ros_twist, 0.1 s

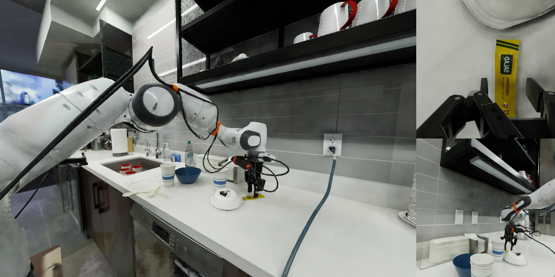R 736 -171 28, -2 2 -100, 54 84 1, 48. Camera 111 -438 359, 74 67 -9, 67 -74 0

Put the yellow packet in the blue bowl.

twist: {linear: {x: -0.001, y: -0.001, z: -0.025}, angular: {x: 0.00, y: 0.00, z: 0.00}}
gripper: {position: 0.048}
